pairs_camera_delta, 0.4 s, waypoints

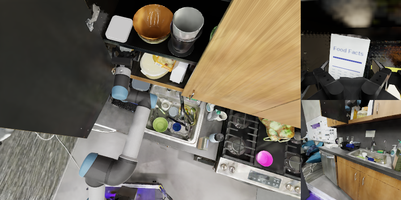R -118 -300 882, 11 -96 27, 99 10 -4, 85. Camera 1686, -1 -27 -96

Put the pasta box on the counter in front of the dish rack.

position x=+6 y=-8 z=+3 rotation rx=-0.2 ry=+0.1 rz=+0.2
